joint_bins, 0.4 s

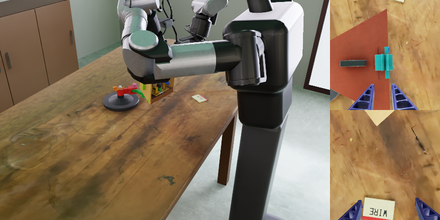R joints -106 -86 101 -123 72 -47 75, 331 -157 147, 10 40 -91, 93 -36 -5, 59. L joints -81 60 -42 -102 106 86 129, 361 47 266, -4 -49 -87, -97 21 -7, 21. Camera -241 1130 788, 40 -76 -51, -88 -47 0

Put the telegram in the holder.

124 142 142 114 164 109 182 184 128 128 128 128 128 128 128 53
